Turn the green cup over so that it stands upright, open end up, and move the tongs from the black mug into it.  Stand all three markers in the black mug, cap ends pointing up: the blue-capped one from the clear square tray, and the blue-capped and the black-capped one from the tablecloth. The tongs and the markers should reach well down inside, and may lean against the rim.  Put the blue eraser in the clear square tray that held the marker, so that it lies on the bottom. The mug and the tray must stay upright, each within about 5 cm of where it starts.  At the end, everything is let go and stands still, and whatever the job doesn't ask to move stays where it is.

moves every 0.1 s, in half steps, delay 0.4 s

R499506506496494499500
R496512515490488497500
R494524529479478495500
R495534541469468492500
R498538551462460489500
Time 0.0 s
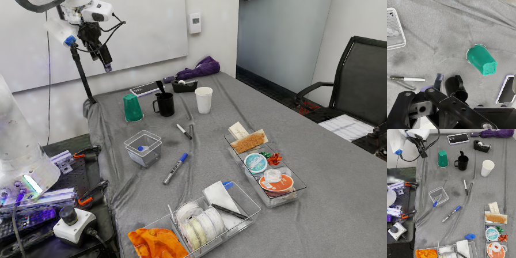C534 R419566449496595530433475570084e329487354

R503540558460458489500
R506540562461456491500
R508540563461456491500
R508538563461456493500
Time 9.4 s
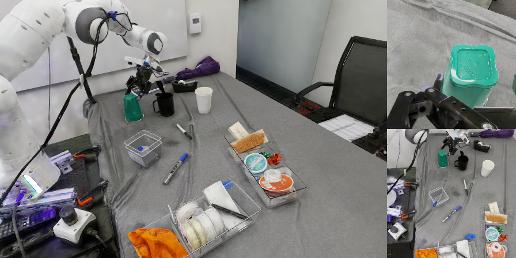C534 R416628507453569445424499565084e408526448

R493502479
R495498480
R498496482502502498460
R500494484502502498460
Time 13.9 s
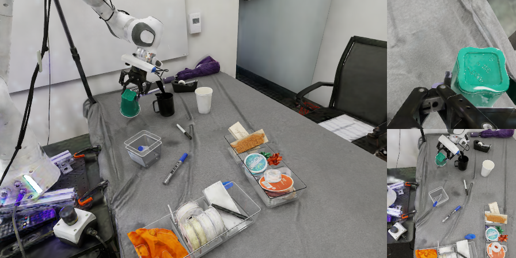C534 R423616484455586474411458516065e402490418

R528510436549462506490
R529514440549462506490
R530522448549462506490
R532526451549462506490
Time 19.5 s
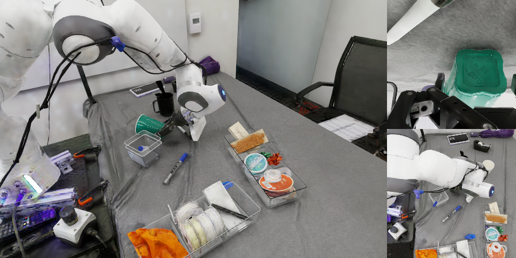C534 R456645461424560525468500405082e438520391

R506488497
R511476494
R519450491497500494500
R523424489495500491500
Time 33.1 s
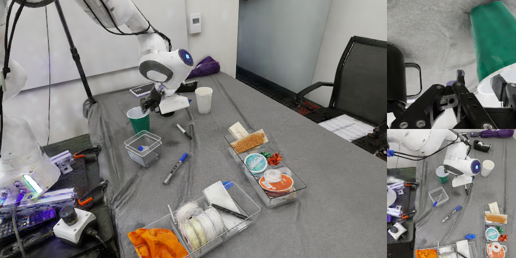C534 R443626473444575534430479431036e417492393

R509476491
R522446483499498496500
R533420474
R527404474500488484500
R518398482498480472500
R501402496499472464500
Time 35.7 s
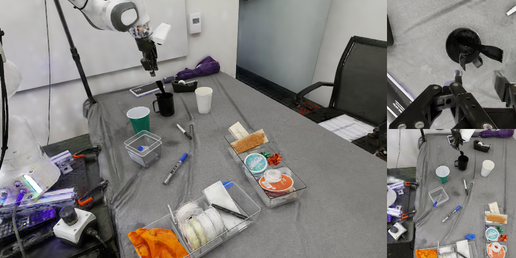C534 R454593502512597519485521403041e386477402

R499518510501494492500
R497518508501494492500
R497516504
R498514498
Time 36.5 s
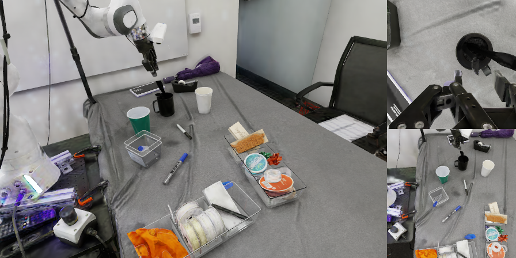C534 R454595506519596520493522403041e389478404

R497508494
R498504496
hold
hold
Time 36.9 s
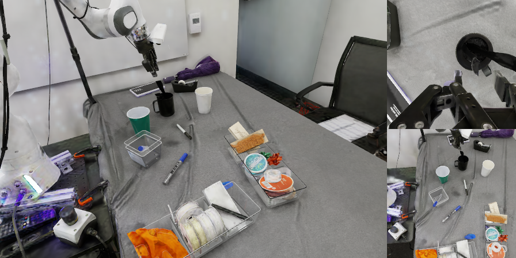C534 R454596506519596521493522403041e389478404

hold
hold
R502510504
R505522507498502500500
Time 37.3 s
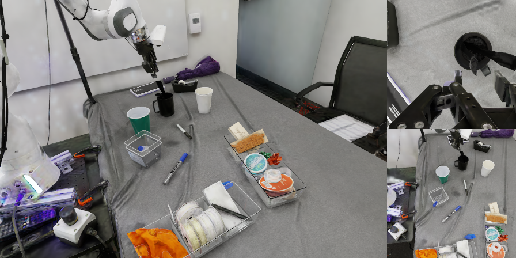C534 R454597506519596521493522403041e390478404

R508550515
R513574523498504502500
R511564525
R514558526
R518546528
R519536526
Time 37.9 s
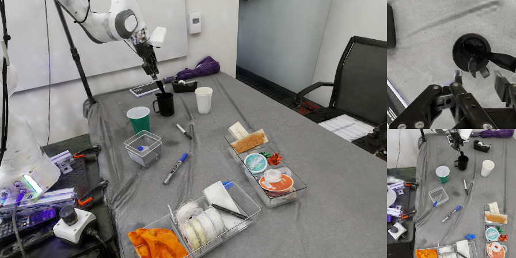C534 R454601505521596519492521403041e392480405

R517532524
R515520520
R512510517
R510502513502500500460
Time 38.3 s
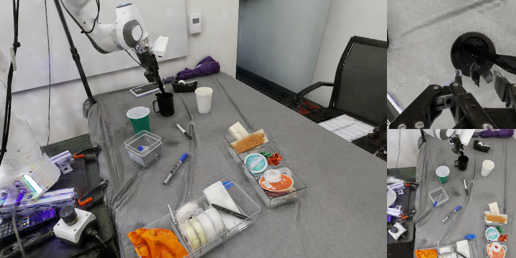C534 R455610507519596519491521403041e399483408

R509498511502500500460
R509498511500500500461
R507500509500500500470
R505502505500500500478
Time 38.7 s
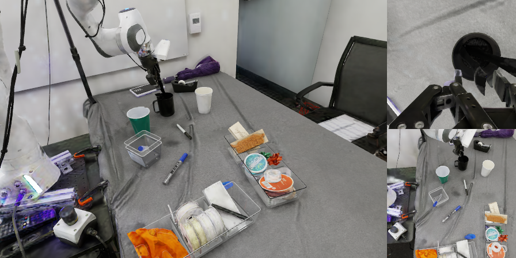C534 R455613508519596519491521403040e402485409

R502502502498500500487
R502502498498500500492
R499502496498500500492
R499502496498500500492
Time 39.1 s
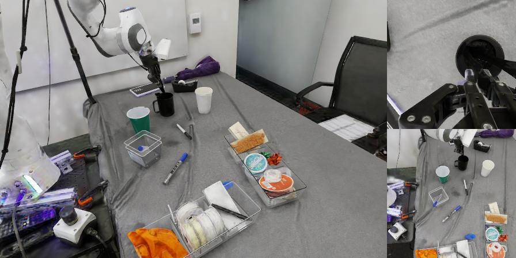C534 R457612510519596520491522403008e402486410

R499502496
R499502496
R499502496
R499502496
R499490492
R497478490
R494440485
R489402477
R486362472
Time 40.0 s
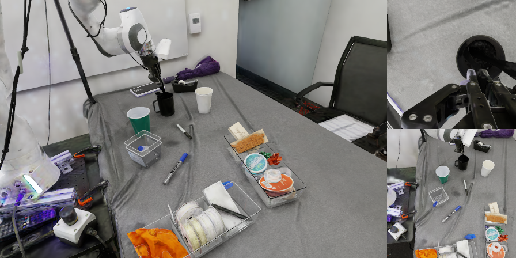C534 R457612510519596520491522403008e402486410

R483338462
R474352441496506501492
R466376422493516505492
R457416403489528509492
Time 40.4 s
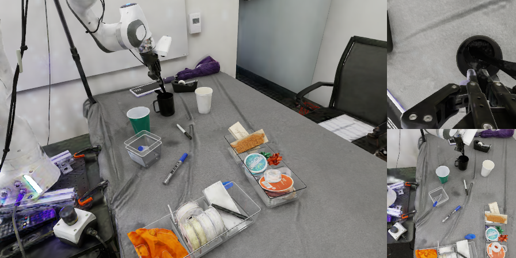C534 R457604510518596519489522403008e397483407

R454446391488536514492
R464472412491528509492
R464484412491532511492
R464490408492538513492
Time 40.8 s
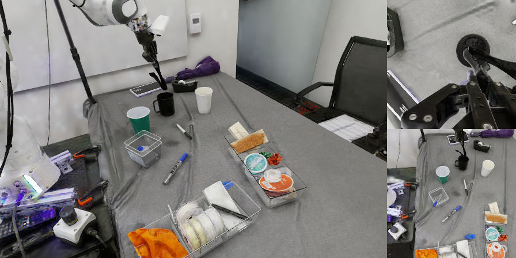C534 R454584503516597516481519404008e383476403

R470494425493532511492
R469496419493534511492
R467500420493536511492
R470502427493532509492
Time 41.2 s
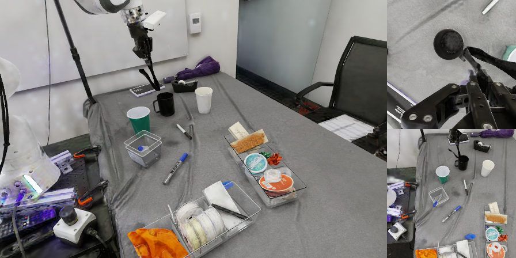C534 R449581492510599508465511407008e371474401

R473506431495530509492
R474508439497528506492
R477510445497526506492
R479508450497524506492e464500490
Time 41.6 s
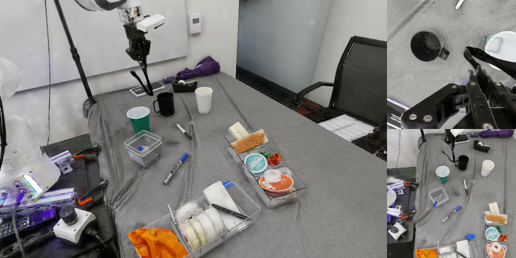C534 R445581481504600501449503414008e365473399

R482506458499520504492
R484504468501516504492
R483504474502514504492
R481504478502512504492
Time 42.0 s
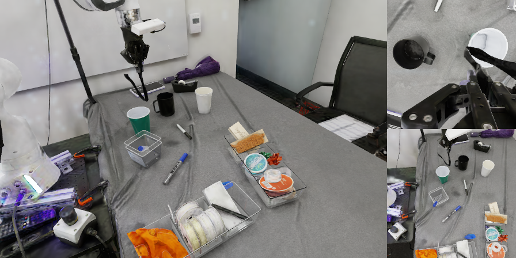C534 R443582475500600497441498419008e363473399

R481504478502512504492
R481504476501514504492
R481504480502512502492
R484502484502508502492
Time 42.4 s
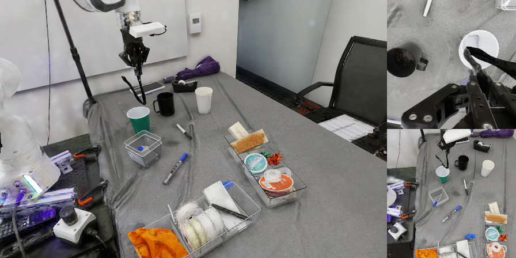C534 R443583471498600495436495424008e362473398

R486500488504506499492
R489498491504506499492
R489498491504504499492
R489498493
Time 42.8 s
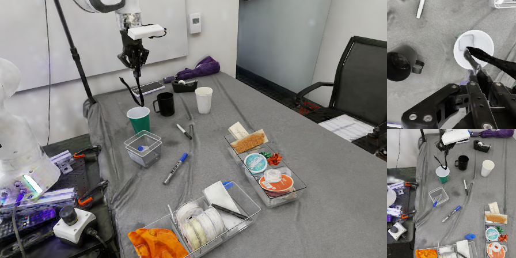C534 R442584469496600494433493426008e362473398

R493498493
R497498492
R501498496
R504500498
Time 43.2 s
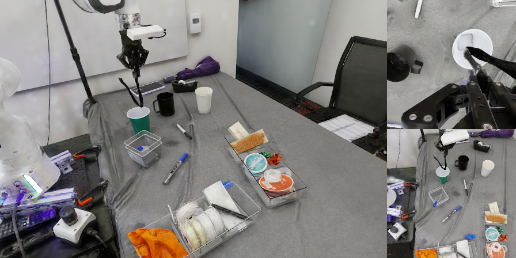C534 R441584469495600495432493427008e360473398

R506502501
R506504501
R504504503
R503504506
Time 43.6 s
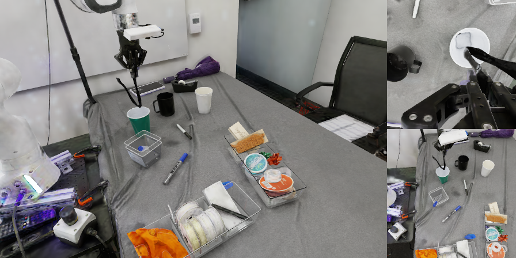C534 R439583468496600496431494428008e358473398

R501502506
R501502506
R499502506
R499502504
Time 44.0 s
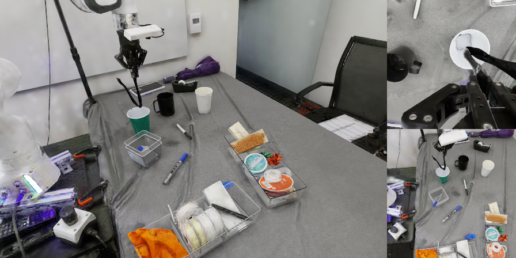C534 R440584467496600496432495427008e358473398

R499502504
hold
hold
hold
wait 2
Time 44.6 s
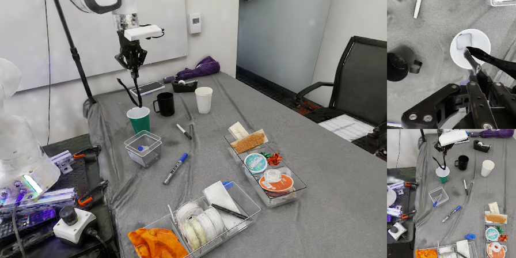C534 R440584468496600496432495427008e358473398

R500508502
R500518502
R496548501
R494574497
R493568493
R491578491
R493582491
R493586489496504497492
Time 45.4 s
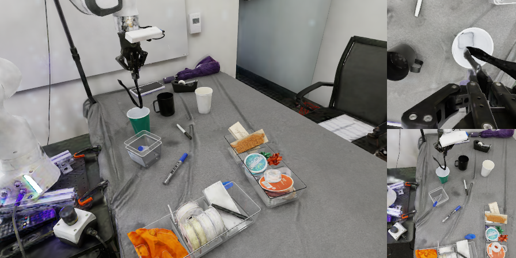C534 R440589469496600498433495426008e361473398

R493594489496502497492
R491600489496502497492
R493580489
R495568491
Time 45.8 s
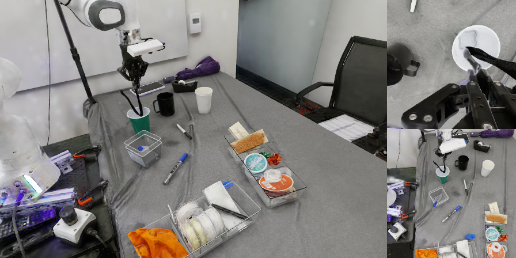C534 R438599469495600499432495427008e367473399

R497556492
R499546492
R497542492
R497530492
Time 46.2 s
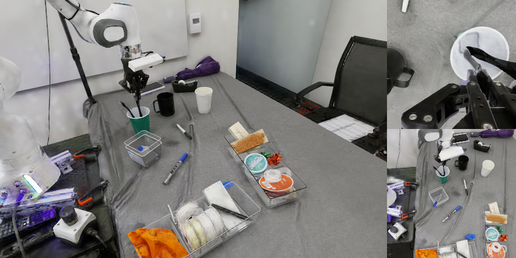C534 R437611469495600498432495427008e375474400

R499520492
R499512490496500497524
R501508490496500497524
R501506490496500497523
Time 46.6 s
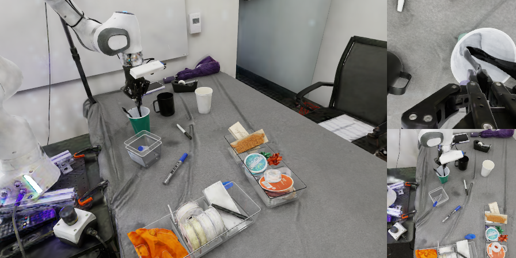C534 R437617469495600499431495427008e381475401

R501506490496500497515
R501506490496500497507
R499504492
R497504494
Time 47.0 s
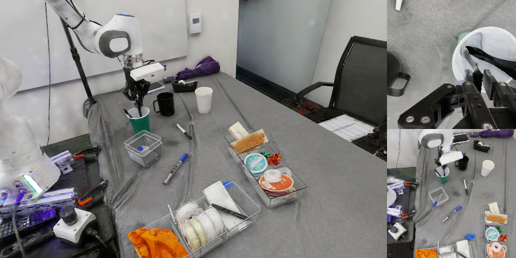C534 R437617469495600498431495427025e383476401

hold
hold
hold
hold
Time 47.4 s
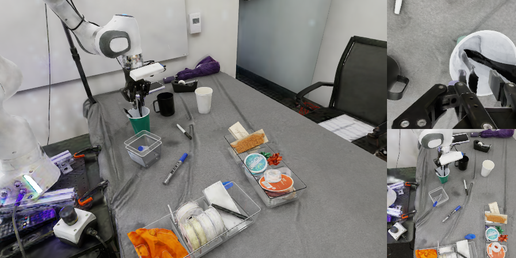C534 R437618468496600496431495428032e383476401

hold
R500484500
R500470500
R501432496
R501398490500502502500
R503394461502508502500
R508402438506514501500
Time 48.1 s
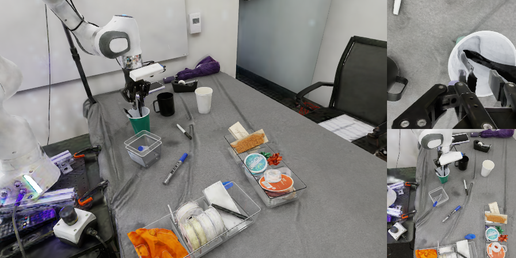C534 R437618468497600496431495428032e381475401

R508422418508518503500
R501448427506514503500
R496464424506514503500
R496472422509516505500
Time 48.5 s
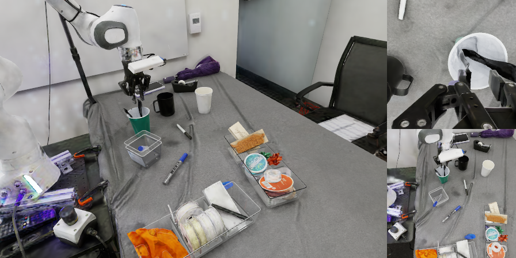C534 R440605463496600499426496433032e370474399

R497474414511518507500e436502474
R495478430511514507500e449502476
R495482428511514505500
R495486428513516506500
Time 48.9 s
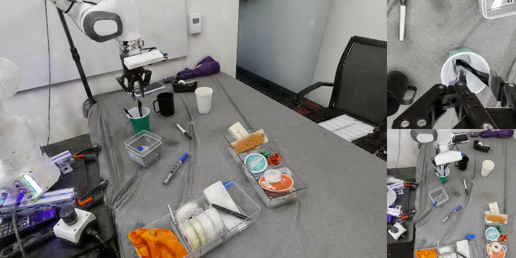C534 R443601452496600501420498440032e359473397

R496490420513518506500
R496490436513514504500
R497496432513514504506
R501500427513516504506
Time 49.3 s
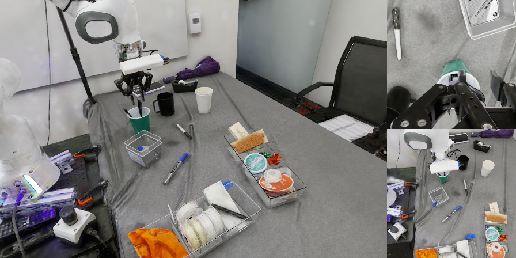C534 R445599441496600505415499448032e355473394

R505506417515520504500
R504504435513516504500
R506512435514516502500
R510518434514518502500
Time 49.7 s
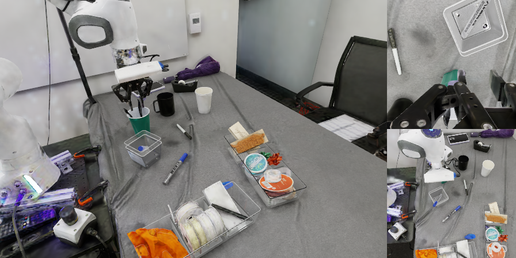C534 R446600430495599509410499456038e353473392

R513524426516520502500
R510522440514516500500
R511524448514514500500
R513526458512512500500
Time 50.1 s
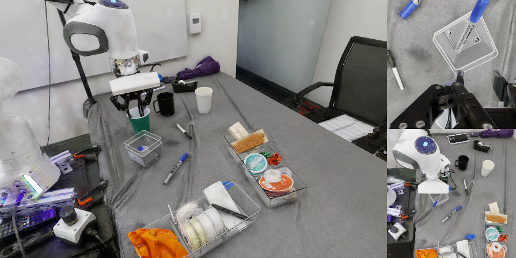C534 R447602418494599513406499466038e353473391

R511526462512510500500
R512524466510510501500
R511520472510508501500
R509516479510506501500
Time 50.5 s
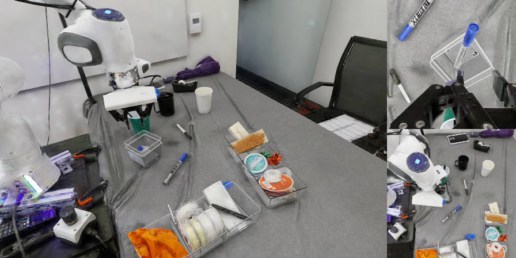C534 R449605408495598518403500476038e355473390

R509510489510502501500
R509510491508502501500
R509508491508502499500
R511508491508502499500
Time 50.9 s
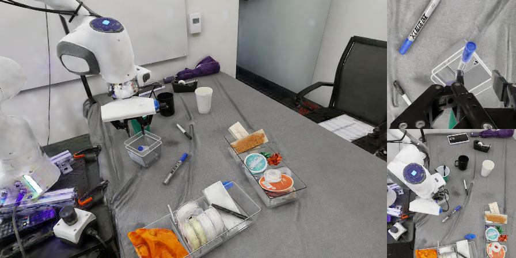C534 R450609403496598520402499481038e358472390

R511508489510502499500
R511508489510502499500
R509506493508502499500
R508502497508500499500
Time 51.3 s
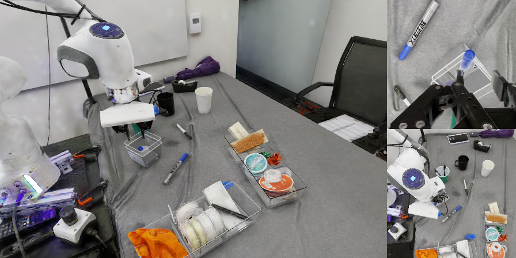C534 R450610401495598521401499483038e361472389

R508500503508498499500
R508498503508498499500
R509498505508498499500
R508498503506498497500
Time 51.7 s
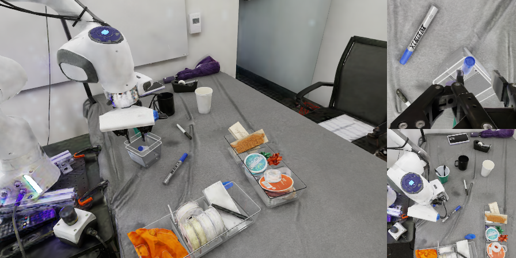C534 R450612399495597522401499485038e362472389

R508498503
R506498503
R506498503
R502498504
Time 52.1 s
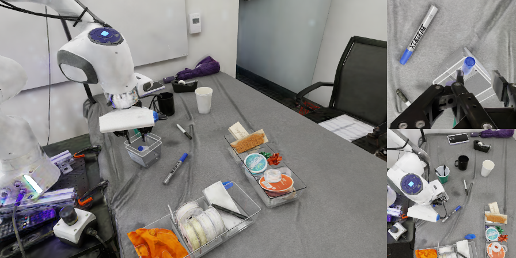C534 R450612399496597524401500485038e362472389

hold
hold
hold
hold
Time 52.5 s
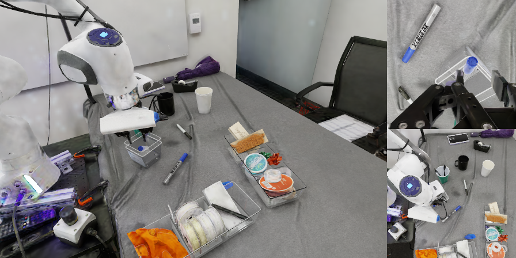C534 R451611399497597525401501484038e363472389

hold
hold
R498510502
R499520506500502502500
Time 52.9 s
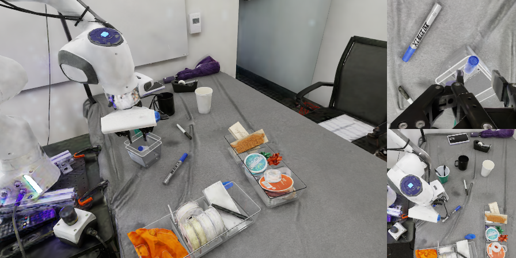C534 R451611399497597524401500484038e363472389

R498544512
R498564516500504500500
R498568516
R496566515
R495554511
R497542508
